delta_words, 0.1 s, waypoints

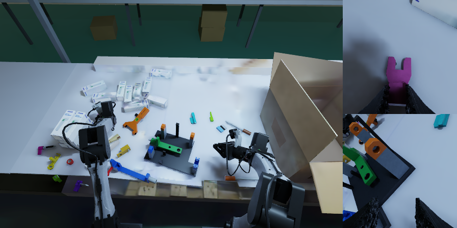R 214 746 400, -70 45 56, 71 54 45, 37. L -435 858 668, -57 59 58, 71 0 70, 18. Camera 872, -1 78 62, 100 1 0

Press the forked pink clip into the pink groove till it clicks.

R right 0 tipaway 0 close 1 L right 9 up 40 near 2 tipaway 1 close 18
